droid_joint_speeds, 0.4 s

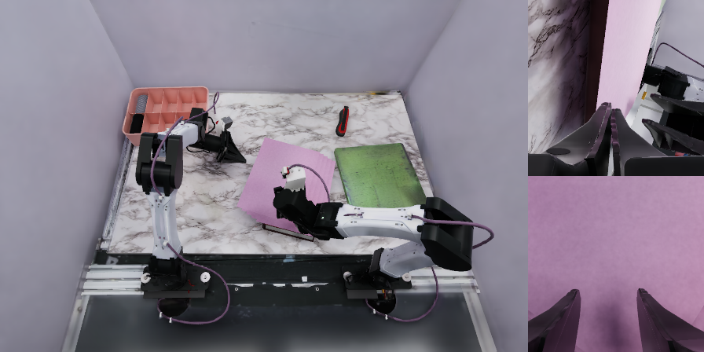R joints 67 81 42 -5 40 34, 218 -24 112, 80 26 -54, 27 -96 -5, 41. L joints -6 126 85 -34 66 -17, 384 111 88, 1 -92 -40, 3 -40 92, 0. Camera -175 52 946, 49 -2 -87, -1 -100 1

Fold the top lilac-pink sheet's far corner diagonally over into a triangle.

[0.00, 0.16, 0.02, 0.01, 0.00, 0.00, 0.55, -0.09, 0.13, -0.22, 0.54, -0.03, -0.22, 1.00]
